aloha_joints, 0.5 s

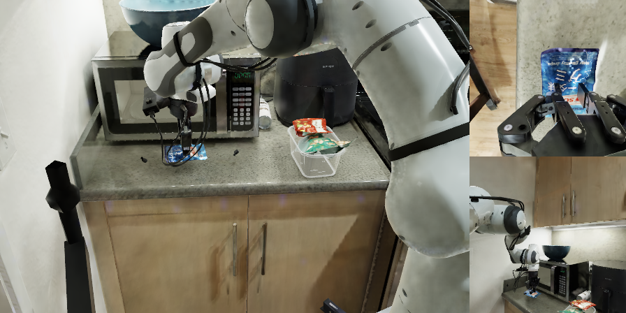R joints 8 50 1 -78 -2 131 117, 735 116 68, 3 1 -100, 96 -27 3, 30. Camera -245 430 651, 78 -37 -51, -43 -90 0
[0.146, 0.875, 0.016, -1.362, -0.028, 2.278, 2.040, 0.34]

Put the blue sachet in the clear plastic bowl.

[0.144, 0.771, 0.014, -1.482, -0.025, 2.273, 2.033, 0.00]
